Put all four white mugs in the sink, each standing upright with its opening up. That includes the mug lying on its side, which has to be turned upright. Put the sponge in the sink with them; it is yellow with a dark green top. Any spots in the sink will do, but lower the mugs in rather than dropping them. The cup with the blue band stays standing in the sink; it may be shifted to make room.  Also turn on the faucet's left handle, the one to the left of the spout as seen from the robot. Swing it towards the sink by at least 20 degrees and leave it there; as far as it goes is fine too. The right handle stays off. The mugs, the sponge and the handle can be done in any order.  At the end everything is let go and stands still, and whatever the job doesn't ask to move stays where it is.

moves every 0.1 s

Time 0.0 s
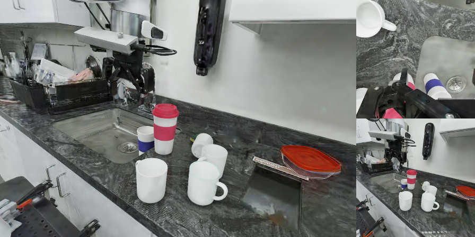C521 R464540379492599511410488542087e384445292

R511502498501501499460
R522505496502501499460
R543509493504503497460
R561513490506503495470
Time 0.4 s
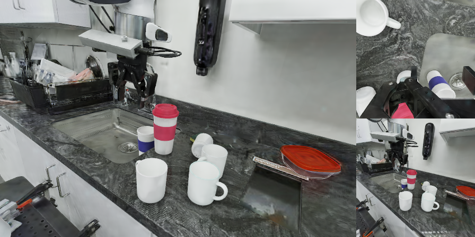C521 R469541378494599514411488544060e386445293

R578516487507504494480
R588517485507505493490
R594518485507505492500
R596518486508505491500
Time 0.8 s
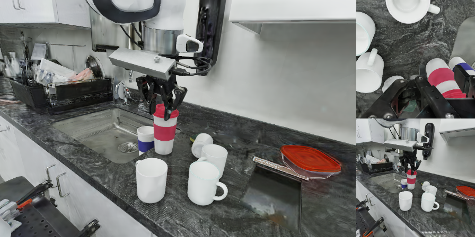C521 R492546373502597524413490548044e394442300

R596519487507505490500
R596520488507505489500
R591522491505505489500
R586523494504505489500
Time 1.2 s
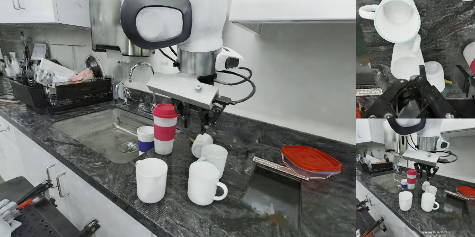C521 R517552367513594533416493554044e406441312

R573526498502504490500
R563528502500503491500
R547528506499501493500
R536527508498500494500
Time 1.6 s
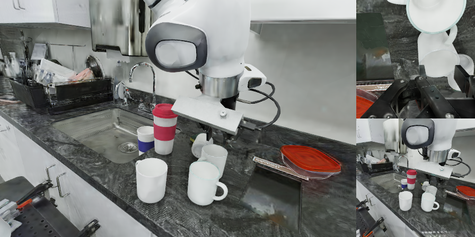C521 R531560367520592535418496558044e417443326

R525517507498499495500
R518508506498499496500
R513500505499499497500
R510496504500499497500
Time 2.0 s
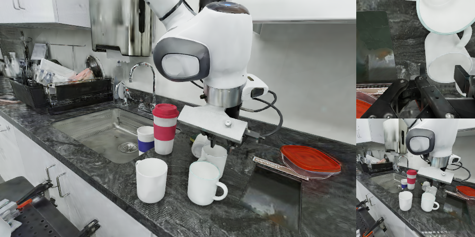C521 R534564368521592533418498558044e421445333

R509495503
R508496503
R506497502
R504499502
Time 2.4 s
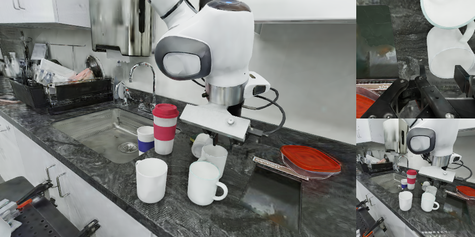C521 R536563368523591534418499557044e421445333

R503501501
hold
hold
hold
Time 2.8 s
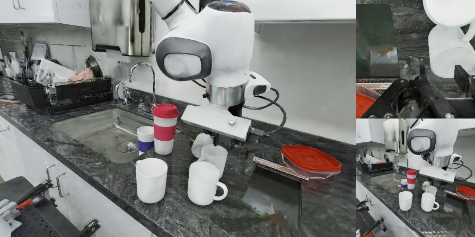C521 R537563368523591533418500557044e421445334

hold
hold
hold
R502509503
R504520507
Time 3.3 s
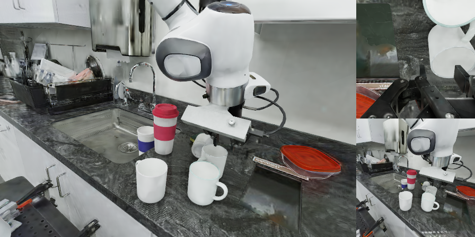C521 R537564369523591534418500557044e422446335

R507532510
R511541511
R512540509
R513535506
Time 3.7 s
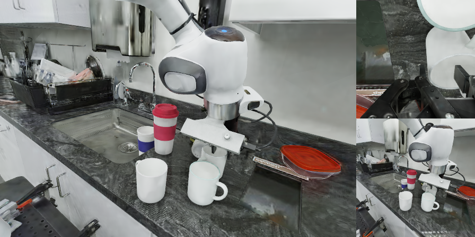C521 R538574373523591534418500557044e426450342

R511522502499500500460
R509510499499500500460
R507502498500500500460
R505498498501501500469
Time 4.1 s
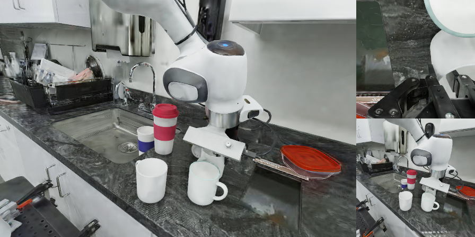C521 R540578374523592532418501557017e430453347

R503498498501501500479
R502499498501500500489
R503490501501500500491
R505480504501500500491
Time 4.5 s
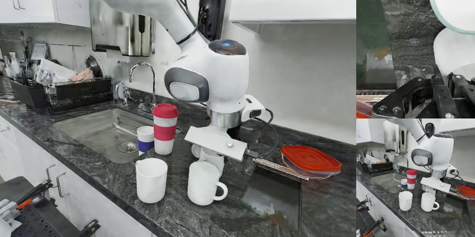C521 R541578374524591533418501557009e430453346

R507462511501502500491
R507445518502504501491
R501433529503507501491
R493428538505509502491
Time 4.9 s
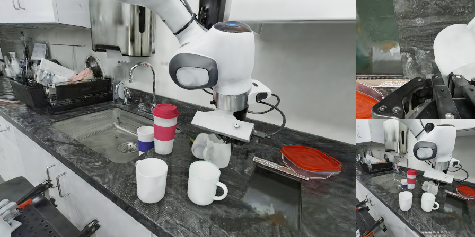C521 R545566378527591531420503560009e427451344

R480439553505512502491
R471452563504514503491
R465470575503517503491
R465482582501519501491
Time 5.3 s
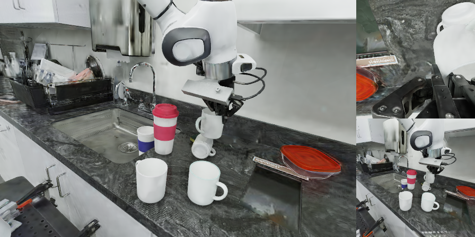C521 R539553398529590531428500569009e420447342

R463492584500518501491
R462497583499517501491
R454502573498513501491
R447504564498510501491
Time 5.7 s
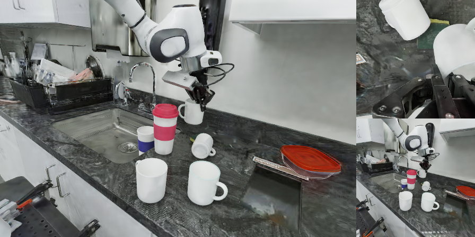C521 R524554424531591527437498578009e415448349

R439508555498507500491
R433510550498505500491
R429513545498504499491
R426517543499503499491
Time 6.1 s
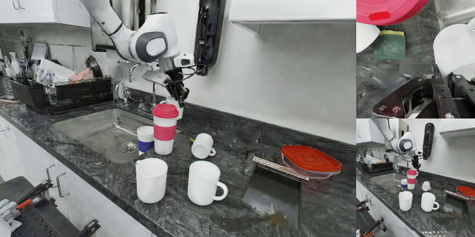C521 R504558442530592524439500579009e409449353

R426520542500502498491
R427522543501501497491
R429526543501500497491
R430529545501500497491
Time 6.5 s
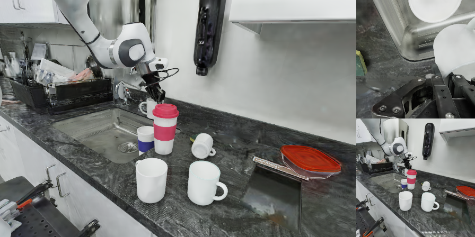C521 R481565457531592524438500578009e402451359

R432535545501499497491
R435539545501498497491
R438542546501497497491
R440543548501496497491
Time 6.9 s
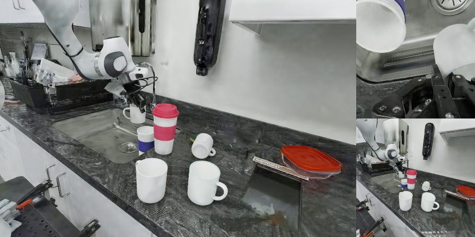C521 R459578470530592526434501575009e395457368

R441545550501495498491
R441547551501495499491
R450551546502496499491
R459555541502497499491
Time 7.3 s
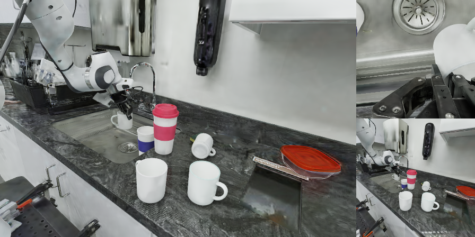C521 R440594482528592528428501570009e389467379

R478555529
R494553519
R504541513
R508530511
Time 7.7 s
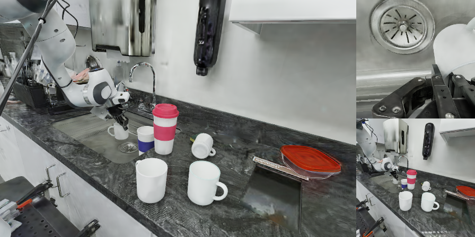C521 R435611485528592528427502568009e387478387

R507515510
R503506510503502500491
R500500508
R498500506
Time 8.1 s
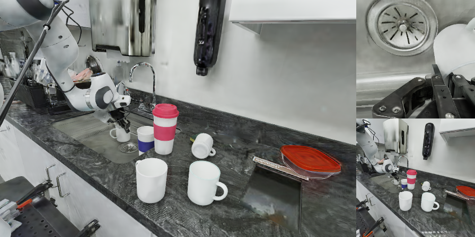C521 R437614487529591529427501568009e388482389

R498500505
R499500505
R499500504
R499500504
R499500504
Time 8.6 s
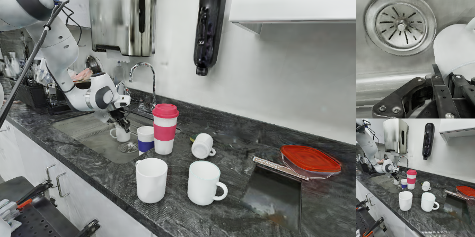C521 R437614487529591529428501569009e388482389

R499500503
hold
hold
hold
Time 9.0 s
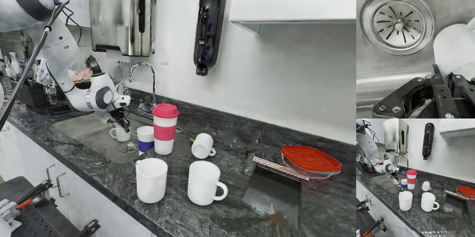C521 R437614488529591530428500570009e388482390

hold
hold
R500499499499499500523
R500499499499499500523
R500499499499499500522
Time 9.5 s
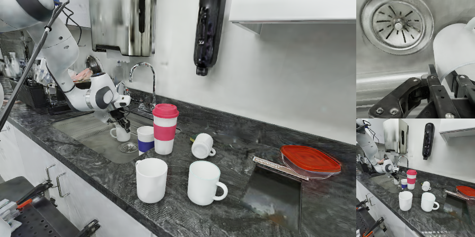C521 R437614488529591530428500570023e388482390

R500499498499499500513
R498488497
R496476496
R494456489498499502500
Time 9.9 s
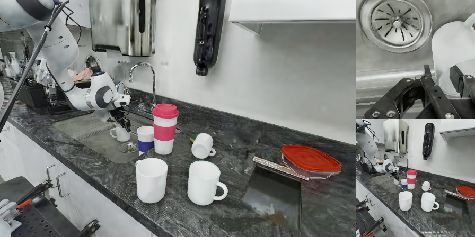C521 R436612489529591531428499569032e388481388

R493439481497499503500
R501436454494498508512
R509438429491497512512
R518447408489497515510
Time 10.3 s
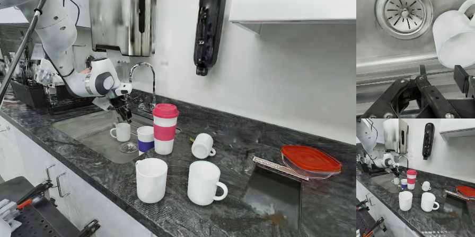C521 R439597483524593528428498569044e391469380

R521453398489496517500
R519457395490496517500
R514459396492495516500
R509461398494496514500
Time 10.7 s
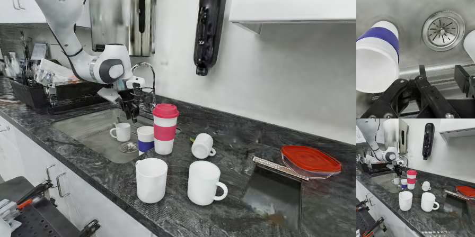C521 R451585458512597519428495569044e402453362

R506463399496496513500
R506465400497497510500
R508466400498497509500
R511466400499497506500
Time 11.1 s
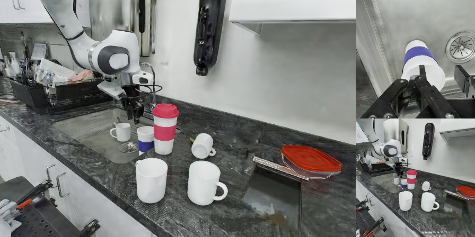C521 R458576433505599516429492570044e406444341

R512466401499497505500
R517468404499496504500
R521471407498496504500
R530475414497495503500
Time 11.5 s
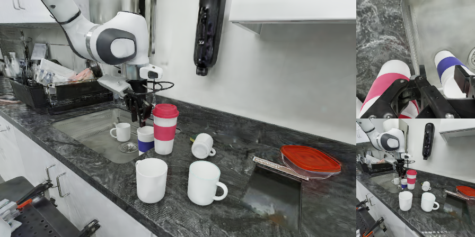C521 R469567406504599514429493570044e406441319

R538479421496494503500
R545482428495492503500
R550485433494492503500
R555486437493491502500
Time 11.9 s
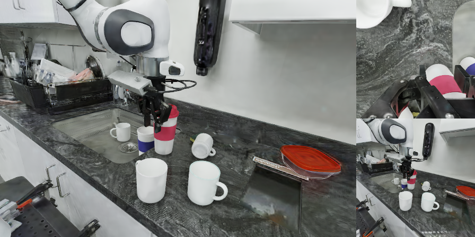C521 R485561385503599510426495567044e405441308

R558486439493491502500
R557490443493491502500
R556493446492491502500
R549503454492491502500
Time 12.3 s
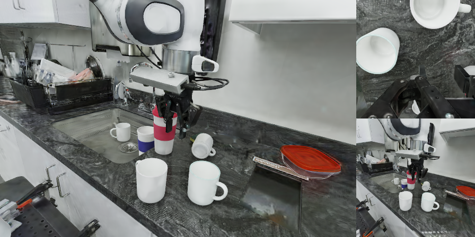C521 R503556367503600506422499563044e407441309

R543510461493492502500
R530520473494493503500
R520526482496495504500
R510522492497496503500
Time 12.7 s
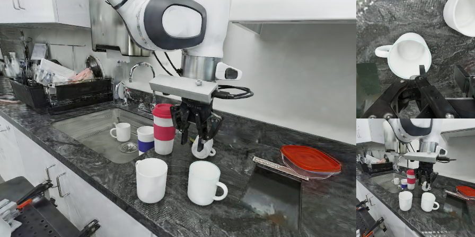C521 R512560358502600501419501559044e411441317

R506516498499497502500
R503509501
R501504503
R500502503
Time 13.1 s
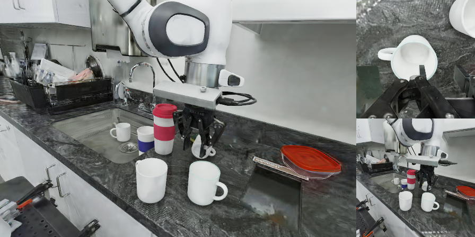C521 R513563357501600498419502558044e413442321

R499502503502498501500
R499502502
R499502501
R499502501
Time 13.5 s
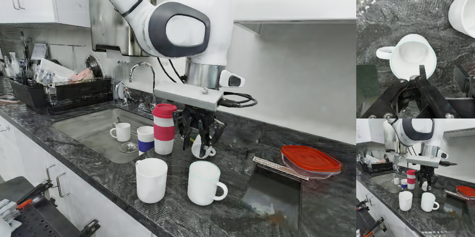C521 R513563357501600500418500557044e413442321

hold
hold
hold
hold
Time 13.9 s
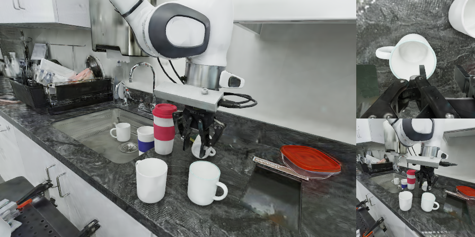C521 R513563357500600500418500557044e414442321

hold
hold
hold
R500510500
R499521500
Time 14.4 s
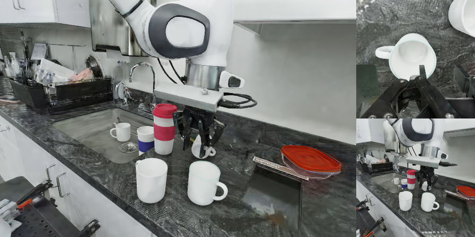C521 R513564358501600500418500557044e414442322

R499534500
R498544499
R498542498
R499536497
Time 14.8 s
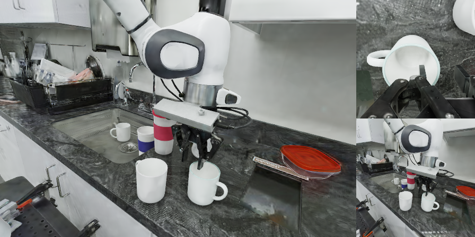C521 R513574358501600501418500558044e417444329

R499523498499499500460
R498513500499499500460
R497506501500499501460
R497502502501500501469
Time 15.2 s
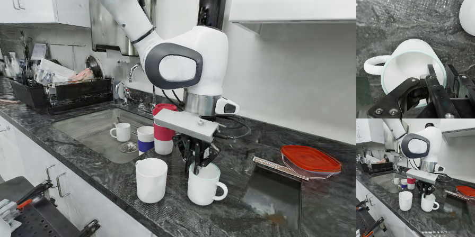C521 R514578357501600499418501558017e419445334

R497501502501500501479
R497501502501500500489
R497490501501499500493
R498479501501499500493
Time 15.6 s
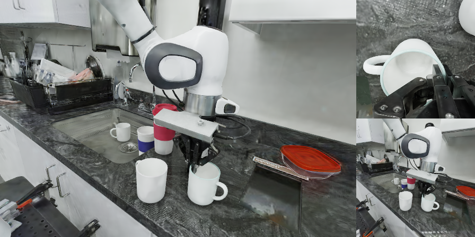C521 R514578357501600500418501557007e419445334

R497465510501498500493
R496453519
R495446542501497500494
R494444560501496499494
